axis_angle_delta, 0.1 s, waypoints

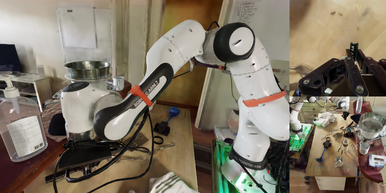R 562 355 71, 2 -1 -100, 69 72 0, 13. Camera 239 621 544, 36 -85 -38, -91 -41 6

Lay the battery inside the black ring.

position: -3.8 -7.6 1.5; rotation: -0.05 -0.27 0.96 9.6; gripper: 0.0
